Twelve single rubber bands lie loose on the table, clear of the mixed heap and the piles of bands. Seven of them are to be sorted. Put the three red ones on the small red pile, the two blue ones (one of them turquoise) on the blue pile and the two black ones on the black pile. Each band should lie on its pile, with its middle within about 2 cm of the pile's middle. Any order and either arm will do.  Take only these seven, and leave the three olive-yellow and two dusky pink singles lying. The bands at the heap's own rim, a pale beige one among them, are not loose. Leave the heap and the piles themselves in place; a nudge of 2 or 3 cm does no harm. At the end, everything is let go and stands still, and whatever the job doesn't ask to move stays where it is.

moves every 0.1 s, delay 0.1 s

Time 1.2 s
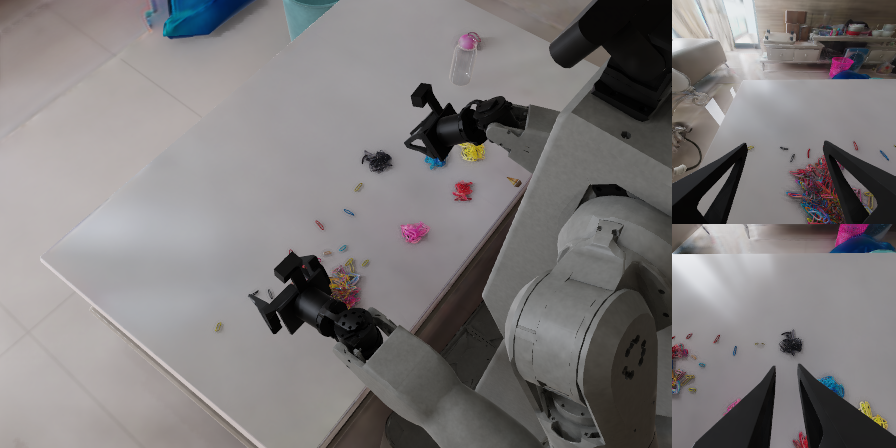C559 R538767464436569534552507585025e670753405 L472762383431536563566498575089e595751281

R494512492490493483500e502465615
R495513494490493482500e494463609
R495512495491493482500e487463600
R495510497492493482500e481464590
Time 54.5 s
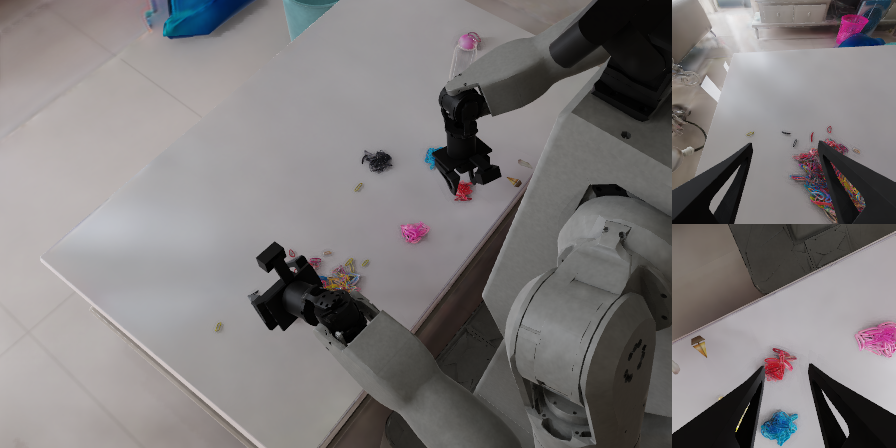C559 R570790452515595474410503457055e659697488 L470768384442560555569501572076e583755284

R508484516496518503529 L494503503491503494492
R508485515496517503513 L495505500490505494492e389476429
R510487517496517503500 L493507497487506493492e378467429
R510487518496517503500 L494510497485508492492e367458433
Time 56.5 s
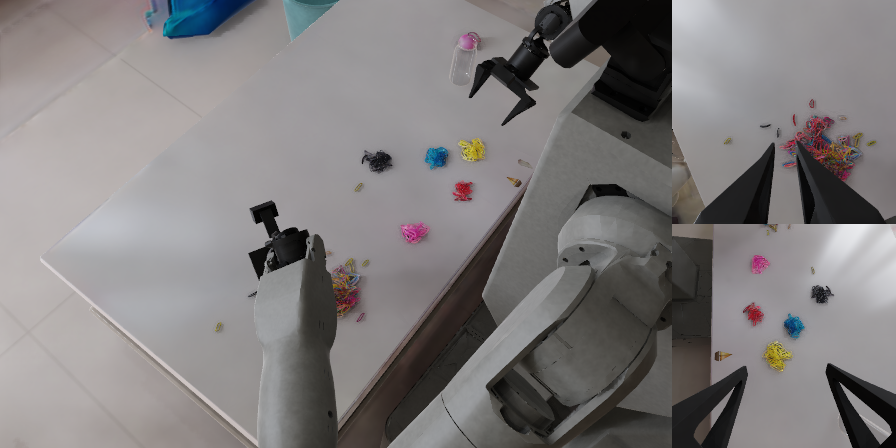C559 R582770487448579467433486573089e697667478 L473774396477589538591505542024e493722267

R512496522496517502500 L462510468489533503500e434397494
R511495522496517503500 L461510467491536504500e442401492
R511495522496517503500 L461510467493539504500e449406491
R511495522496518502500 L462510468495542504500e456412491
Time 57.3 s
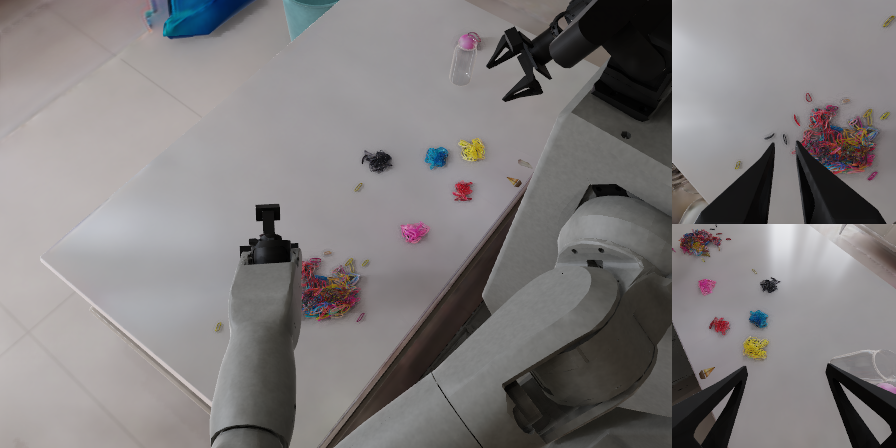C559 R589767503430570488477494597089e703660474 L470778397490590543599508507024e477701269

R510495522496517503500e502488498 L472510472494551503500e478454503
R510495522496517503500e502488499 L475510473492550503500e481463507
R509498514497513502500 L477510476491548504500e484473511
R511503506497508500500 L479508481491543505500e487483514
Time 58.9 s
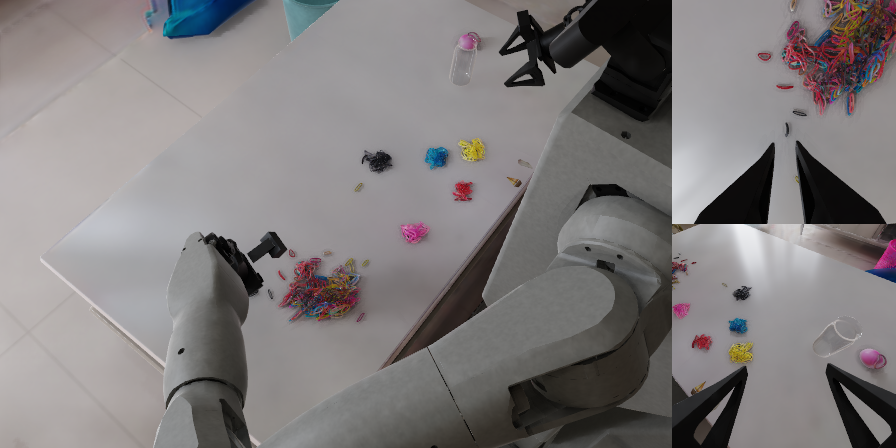C559 R593765512425566501501500600089e705656473 L460789393518596524556510418024e468693282

L502507502
L502505501e503508501
L501502501e503507500
L502503499
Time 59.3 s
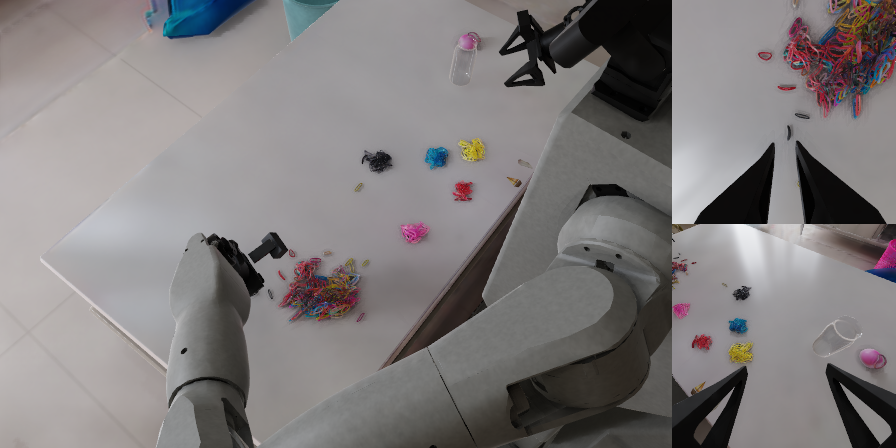C559 R593765512425567501501500600089e705656473 L460791394517595525556511418024e468695282

L503504497
L501502499
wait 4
L502507499
L503513498
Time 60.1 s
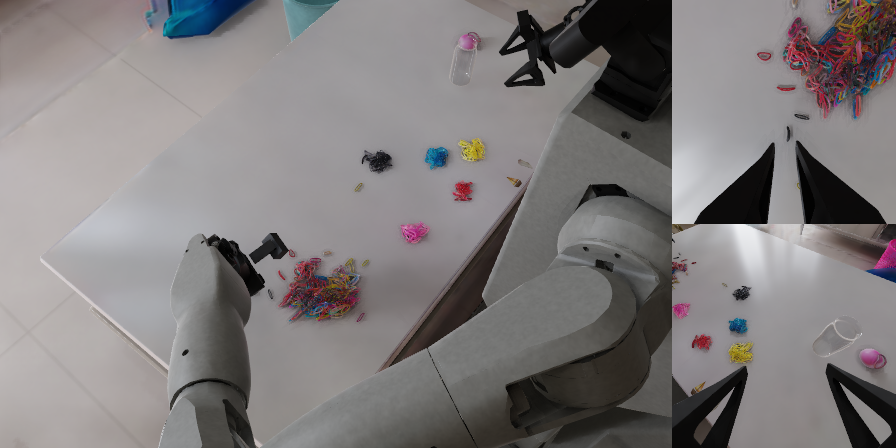C559 R593765512425567501501500600089e705656473 L460791393517595524556511418024e469696282

L503515498
L503512500
L502508503
L501504503
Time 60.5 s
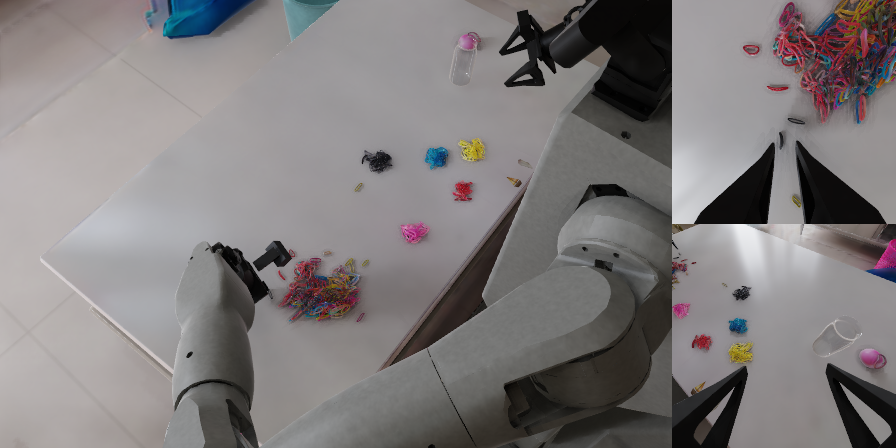C559 R593765512425567501501500600089e705656473 L462797392518596523556509418024e469698283

L501504503
L501505503
L500504502
L501504502
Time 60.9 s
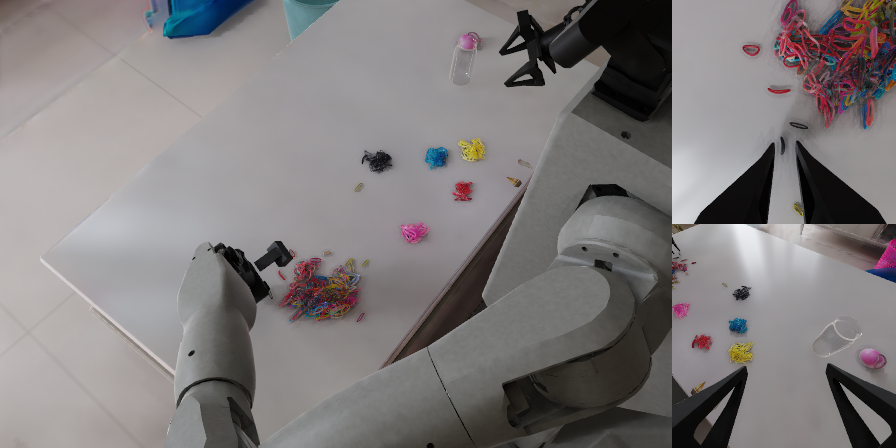C559 R593765512425567501501500600089e705656473 L462799393518596523556510418024e469699284

L500503501
L499503501
L499503501
L499503501
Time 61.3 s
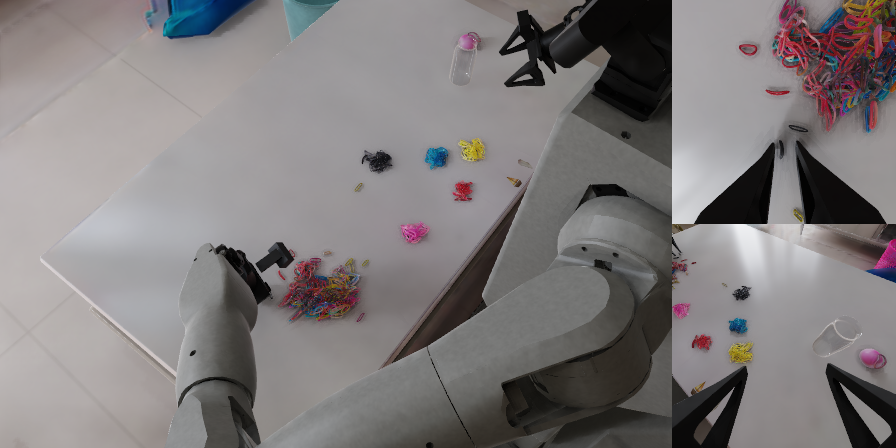C559 R593765512425567501501500600089e705656473 L462800393518596523556510418024e470699284

L499502501
L499502501
L499502501
L499502501
L499502501
L499502501
L499502501
L499502502
L499502502
L500502502
L499502501
L499502501
L499502501
L499503501
L499504501
L499504501
L499505501
L499505501
L499505501
L499505501
L499505501
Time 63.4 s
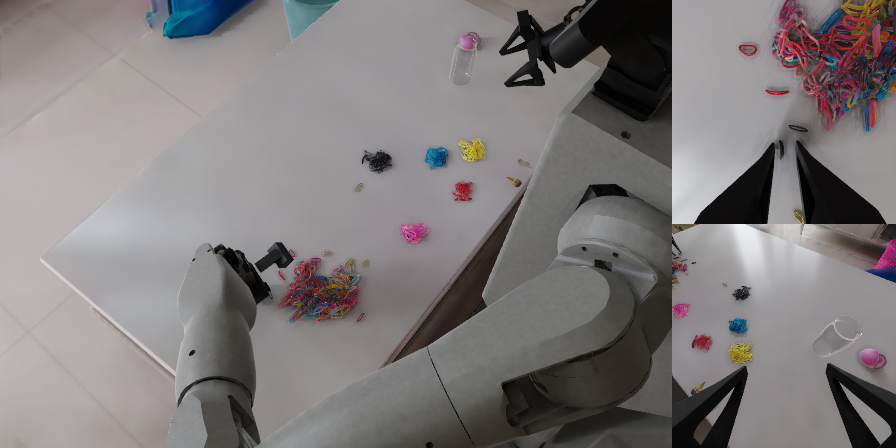C559 R593765512425567501501500600089e705656473 L462800393519595523556509417024e470700285

L500505501
L499505501
L499505501
L500505501
L500505501
L499505501
L499505501
L500505501
L499505501
L499505501500500501495
L500505501500500501495
L499504502501500501492
L498504503501500502492
L498504504501499502493
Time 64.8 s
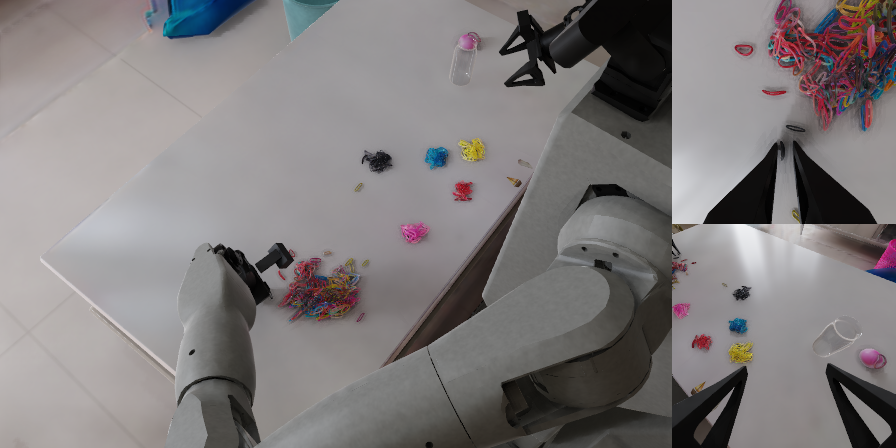C559 R593765512425567501501500600089e705656473 L463800392520596522555507417016e469700285

L497504505502499502494
L497504503502499503495
L499504502502499502495
L500504501
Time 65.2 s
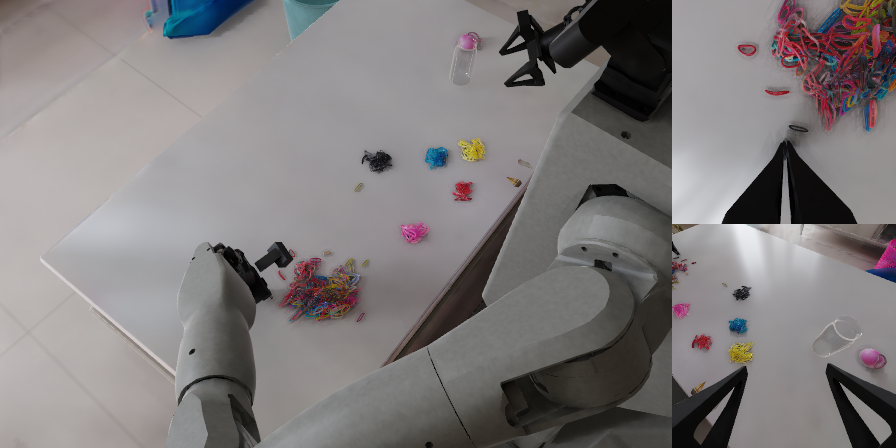C559 R593765512425567501501500600089e705656473 L462800393519596522555508417004e470700285

L500504500
L500504500
L500498500501500501506
L500492501
L499481500
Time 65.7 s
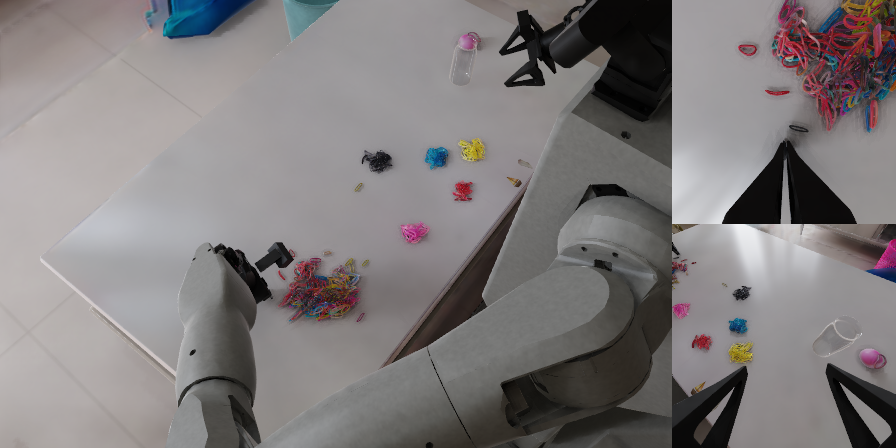C559 R593765512425567501501500600089e705656473 L462800393519596523555509417004e470700285

L498471500
L496477499
L494486501
L498495499
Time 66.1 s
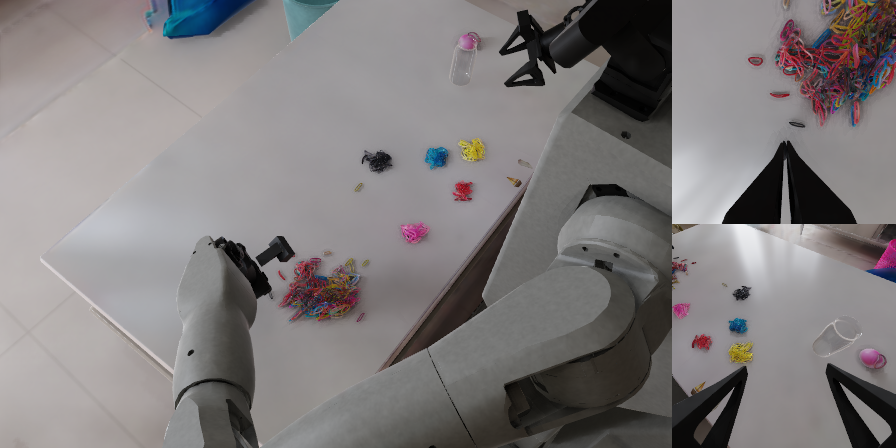C559 R593765512425567501501500600089e705656473 L462793394518596524555511417004e469697283

L500498498
L501498498
L501498499
hold
hold
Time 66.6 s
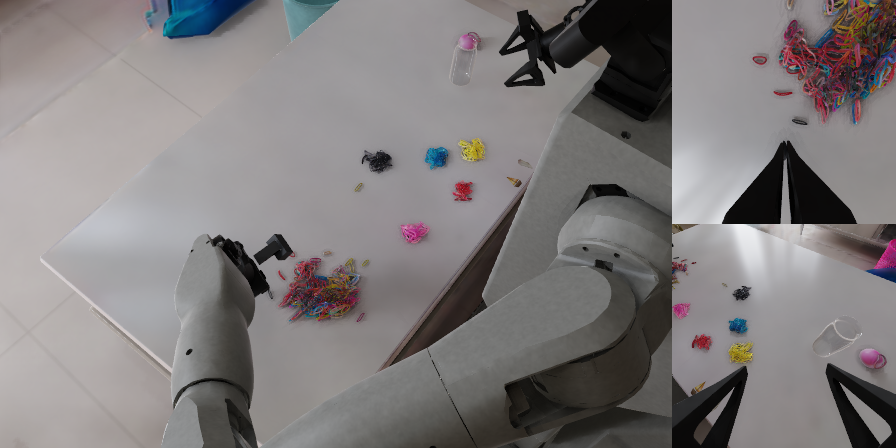C559 R593765512425567501501500600089e705656473 L462793394518596524555511417004e469697283

hold
hold
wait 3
L505493506500500500508
L510487513
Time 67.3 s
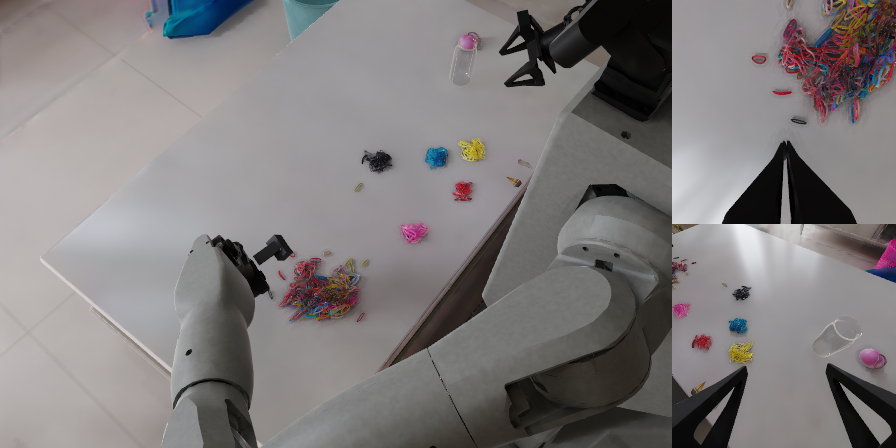C559 R593765512425567501501500600089e705656473 L462793393518596523555510417004e469697283

L517487523
L520490531
L524494534
L526497533
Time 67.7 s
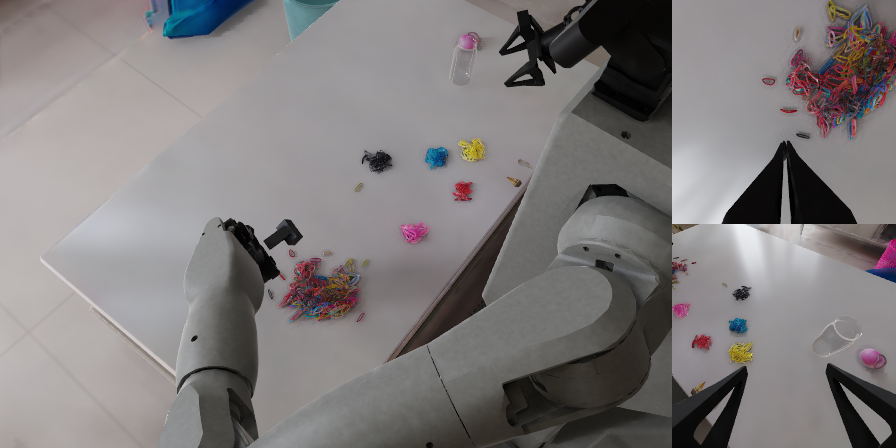C559 R593765512425567501501500600089e705656473 L468789401517596523556510418004e468698287

L525498531
L524499531
L524499532e504516525
L524499533e505517526
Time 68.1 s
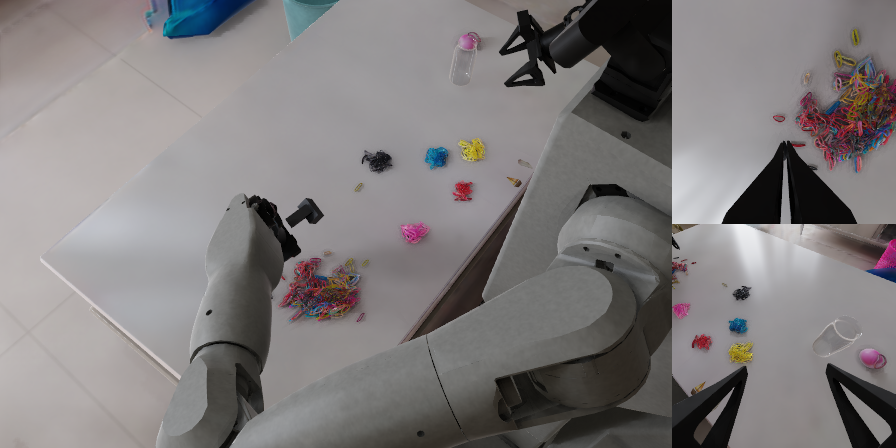C559 R593765512425567501501500600089e705656473 L477788412518596523556509418004e468702296

L525501532
L527504528
L526503528
L524500530
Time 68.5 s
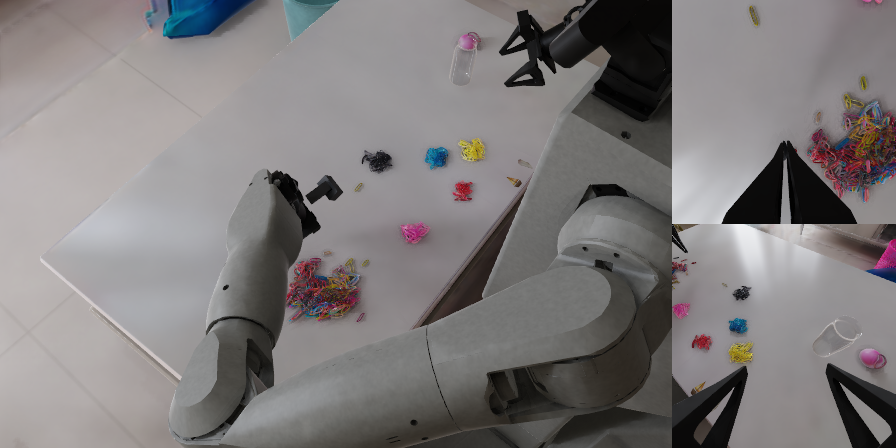C559 R593765512425567501501500600089e705656473 L487788424518595524556510418004e470707307

L523500531
L523500531
L524501531
L524500531
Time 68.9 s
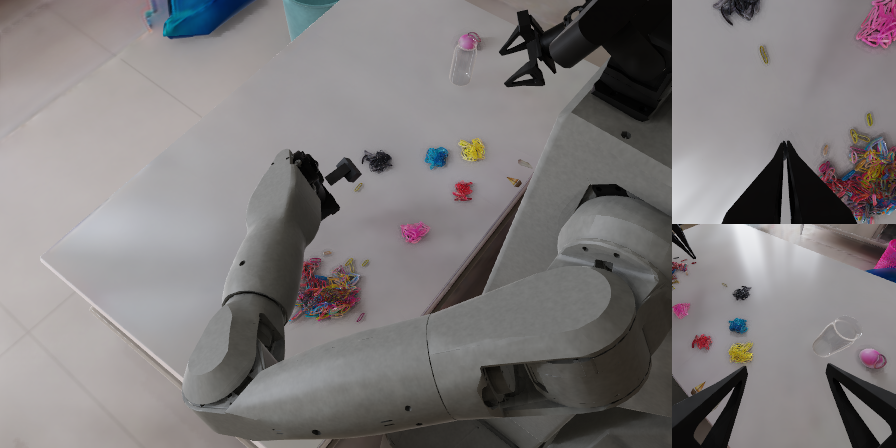C559 R593765512425567501501500600089e705656473 L496788434519596523556509418004e472711317

L524500531e512513530
L523499532e513513530
L524500532
L527502529
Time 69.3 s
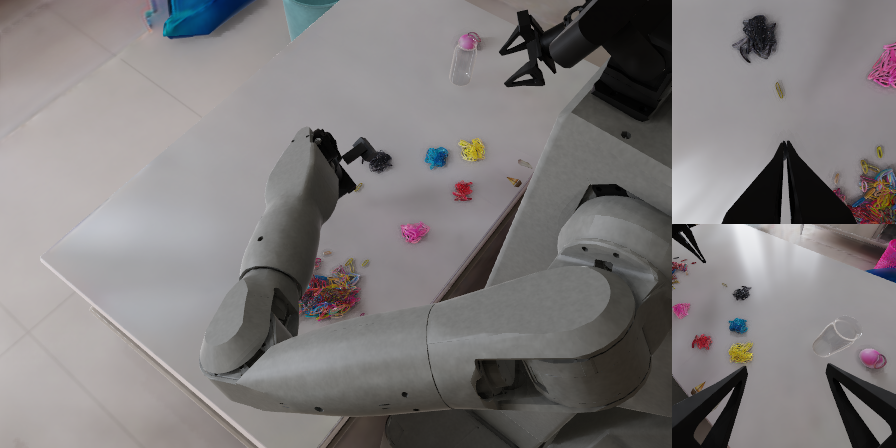C559 R593765512425567501501500600089e705656473 L503787447518595524556510418004e476714328

L526501529
L525500530
L525500530
L525501530
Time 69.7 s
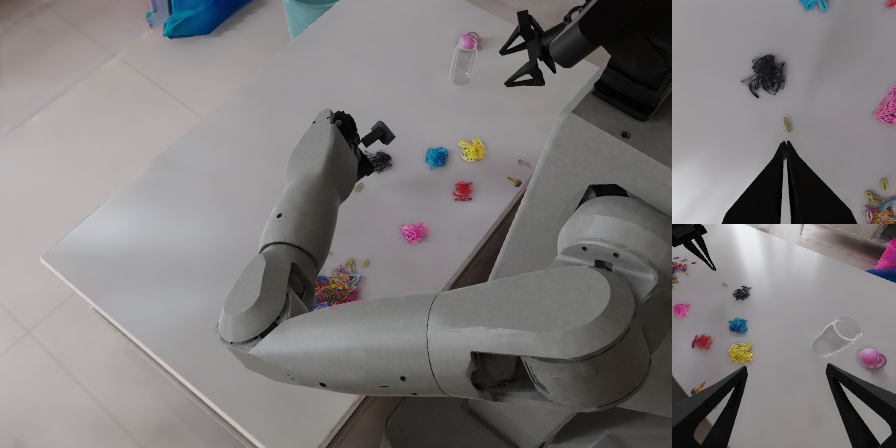C559 R593765512425567501501500600089e705656473 L513788457518595523556509418004e481717340

L525503531
L522504529
L516503519
L512506515
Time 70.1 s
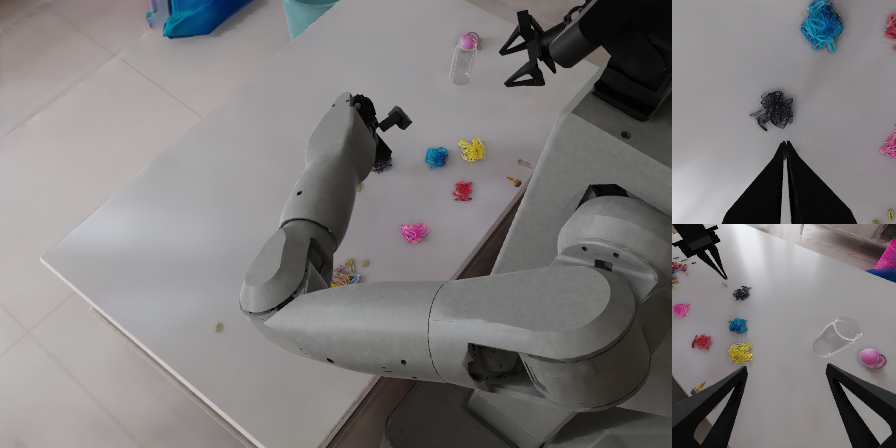C559 R593765512425567501501500600089e705656473 L522789467519595523555509417004e486719350

L507511513
L506512513e514509511
L510509509e513509508
L509509505
